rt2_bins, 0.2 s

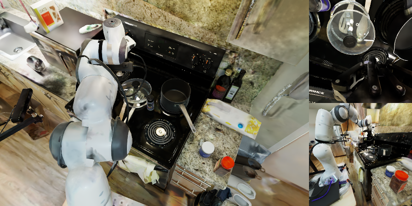R 699 226 263, 18 9 -98, -31 95 4, 3. Camera 73 -178 990, 53 19 -82, 32 -95 -1

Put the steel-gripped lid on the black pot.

0 130 108 110 128 131 122 127
